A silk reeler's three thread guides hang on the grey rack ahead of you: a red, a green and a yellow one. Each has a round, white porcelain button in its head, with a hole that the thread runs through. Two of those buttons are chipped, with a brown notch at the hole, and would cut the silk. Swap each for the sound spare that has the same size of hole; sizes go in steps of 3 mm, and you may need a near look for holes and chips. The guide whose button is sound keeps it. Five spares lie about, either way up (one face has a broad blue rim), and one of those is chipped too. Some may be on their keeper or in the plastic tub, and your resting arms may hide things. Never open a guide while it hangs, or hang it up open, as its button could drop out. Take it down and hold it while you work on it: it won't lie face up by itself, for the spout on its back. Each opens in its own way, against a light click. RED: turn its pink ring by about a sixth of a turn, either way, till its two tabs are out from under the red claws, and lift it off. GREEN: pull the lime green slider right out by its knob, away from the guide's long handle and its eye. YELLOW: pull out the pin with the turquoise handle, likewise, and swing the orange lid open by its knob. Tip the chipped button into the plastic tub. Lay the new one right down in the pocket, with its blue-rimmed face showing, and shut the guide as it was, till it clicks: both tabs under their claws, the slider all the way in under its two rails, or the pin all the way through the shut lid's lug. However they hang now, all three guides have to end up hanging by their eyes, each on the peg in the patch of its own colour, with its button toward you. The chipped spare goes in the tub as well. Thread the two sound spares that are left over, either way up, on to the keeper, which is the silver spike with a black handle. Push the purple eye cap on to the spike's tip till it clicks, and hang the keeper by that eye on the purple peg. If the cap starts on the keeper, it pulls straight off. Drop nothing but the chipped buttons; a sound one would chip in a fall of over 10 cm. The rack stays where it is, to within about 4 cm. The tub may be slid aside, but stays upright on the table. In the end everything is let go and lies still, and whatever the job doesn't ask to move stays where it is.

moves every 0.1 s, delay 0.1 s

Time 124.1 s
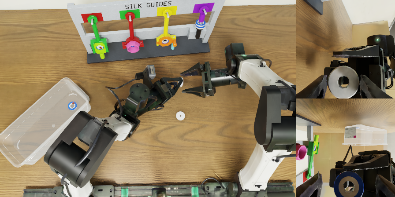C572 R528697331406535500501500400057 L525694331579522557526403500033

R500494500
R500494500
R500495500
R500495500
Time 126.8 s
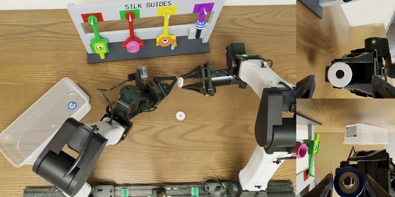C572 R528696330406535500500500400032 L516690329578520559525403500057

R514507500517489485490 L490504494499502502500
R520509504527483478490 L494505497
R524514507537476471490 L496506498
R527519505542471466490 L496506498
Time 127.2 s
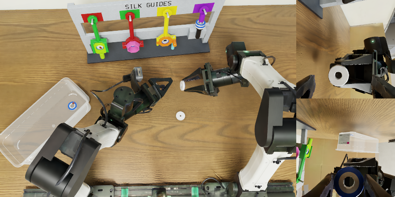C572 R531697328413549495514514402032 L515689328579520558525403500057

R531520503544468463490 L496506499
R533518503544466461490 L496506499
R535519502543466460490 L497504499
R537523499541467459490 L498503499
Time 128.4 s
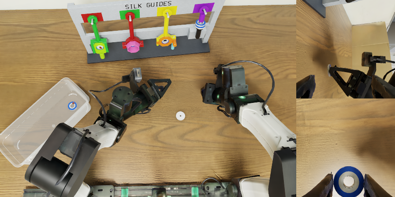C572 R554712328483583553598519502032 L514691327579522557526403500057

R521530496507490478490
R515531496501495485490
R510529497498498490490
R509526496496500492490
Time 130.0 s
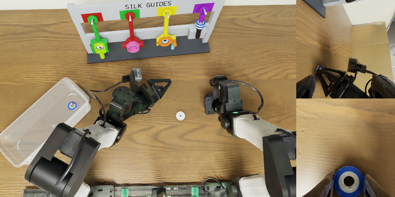C572 R559723327494581558599499511032 L514691327579522557526403500057

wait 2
R499499501500500500526 L502502498503504503500
R499499501500500501526 L504504496506507507500
R499493501500500501521 L509509490514518516500
R500487501 L515511486522527523500
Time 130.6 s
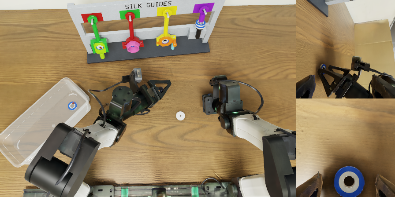C572 R559723327494582557599499511057 L514695326580528553534406498057

R500477501 L521509482531536528500
R499463508504500501500 L525508478538543531500
R498461513507500501500 L526507477542547532500
R498467513507500501500 L527505479545549531500
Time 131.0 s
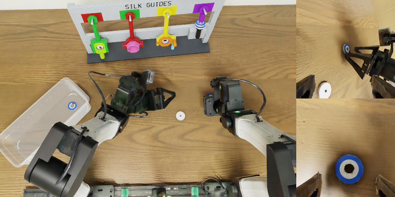C572 R559719325494583555599499512057 L517703320582549529557425466057

R499479508504500501500 L529505480546551530500
R499484507503500501500 L527509481545551530500
R499485508504500501500 L524513486543547529500
R499485508504500501500 L521514490541544528500
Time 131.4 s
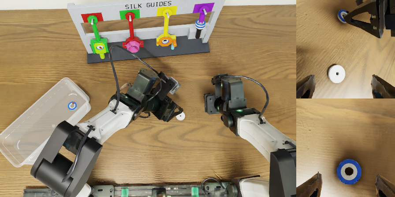C572 R559717325494583555599499512057 L524707311572569508545462419057

R499485508504500501500 L517521495534535523500
R499485508504500501500 L513526499528528518500
R499487507504500501500 L507526501518517512500
R499493504 L504522502511510507500
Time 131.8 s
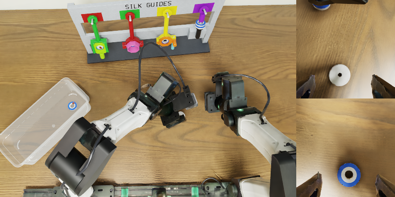C572 R559714327494581558599499512057 L527715308558581507522493403057

R500498501 L505511503507506503500
L504506500504504501500
L504503498503503501500
L505502497
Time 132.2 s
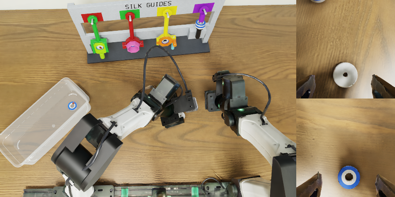C572 R559714327494581558599499512057 L527717310557582510519499402057

L504503497
L505502496
L504502496
L502502498
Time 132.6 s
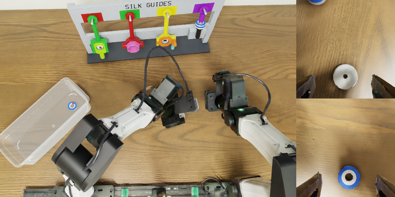C572 R559714327494581558599499512057 L528717310557582510517500402057

L501502499
hold
hold
hold
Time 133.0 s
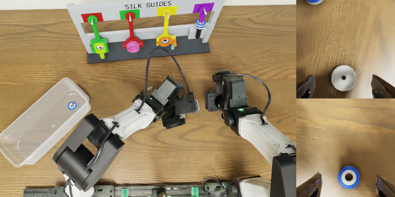C572 R559714327494581558599499512057 L528718309556582510517500401057

hold
L500504500
L500508500
L499514500
L498518498
L497518497
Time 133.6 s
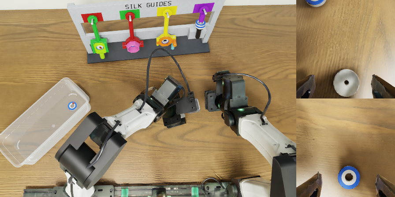C572 R559714327494581558599499512057 L529721310557581511517502401057

L496516496
L496510497
L496506497
L497503498
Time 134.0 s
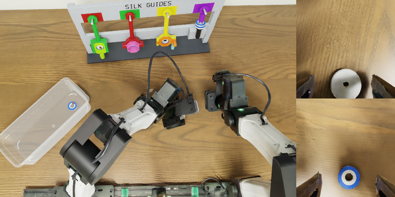C572 R559714327494581558599499512057 L529724310557581510517501401057

L497503498
L497503498
L498503498
L498501499
hold
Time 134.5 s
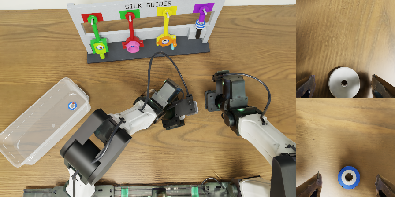C572 R559714327494581558599499512057 L529724310557582510517500401057

hold
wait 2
R498499500496503502500 L500500500500500499460
R496498500493507505500 L500500500500500499460
R492494503486516511500 L501489500500500499464
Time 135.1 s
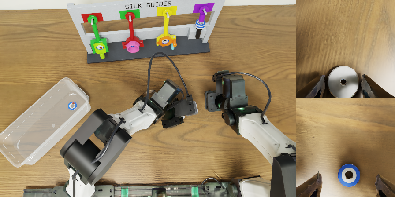C572 R559713327494583555600501510057 L528725309557582510517500401033

R488495504479523517500 L501478500499500499468
R485496506473531522500 L499465506491491491468
R483496506469536526500 L502453515485483482468
R481496506467540528500 L503453524476472472490
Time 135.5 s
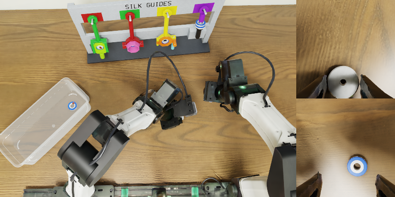C572 R556709327491595529597515481057 L526722309558581507522492403033

R480496507467542529500 L503458525469466465490
R479496507466543529500 L501467518461464463490
R478496506464543529500 L497475510454464463490
R476496506463543529500 L497477510451465462490
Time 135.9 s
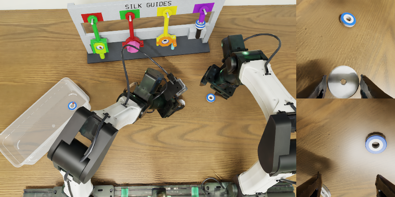C572 R551704329472596501575522437057 L527711320581556517545458421033

R476495506463543529500 L495483510448465463490
R476495505462542529500 L493492509444466464490
R476493505462542530500 L493496510442467464490
R477493506463539528500 L493498514445468466490
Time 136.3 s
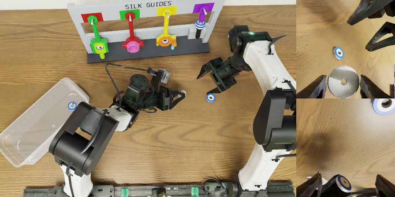C572 R546701330444582484537508407057 L527704324592526529537416460033

R477493506465536527500 L491499519448468468490
R473499505471529522500 L492499520455471473490
R470505502475523519500 L493499519462474477490
R473511497481515513500 L496498515472480482490
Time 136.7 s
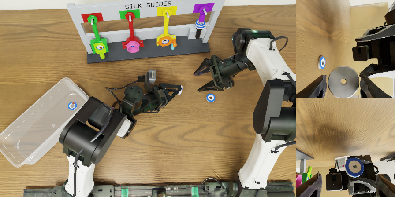C572 R540698333424563487508488401057 L525702328587517546515401508033

R477517491484509509500 L496498512480484486490
R483516490487505506500 L497500509487489492490
R488514490489503504500 L498501506492493495490
R493513491491502503500 L499500504496496497490
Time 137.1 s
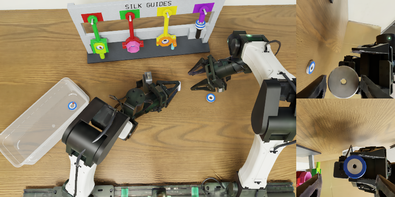C572 R535699333420558488502482402057 L525702331583515553503403523033

R494513491492501503500 L500500502498497498490
R494513491493501503500
R494513491493500502500
R495512493494500502500
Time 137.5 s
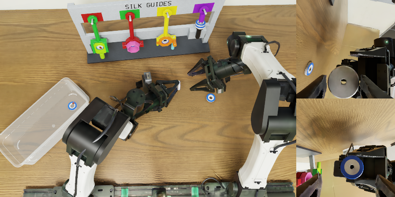C572 R535699332419557487501479402057 L524702331582515555501403525033

R497508495496500501500
R499505497
hold
hold
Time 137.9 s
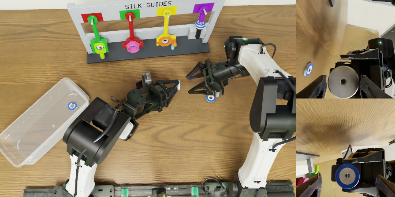C572 R534702331418555485501475403057 L524702331582515556500403526033

hold
R496501500
R492501500
R488501500500499500500
R486500500
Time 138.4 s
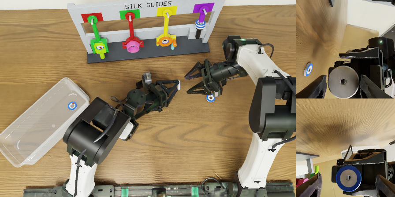C572 R532703331418556485501475403057 L524702331582515556500403526033

R488499500
R490499500499500500500
R495498500
R498498501
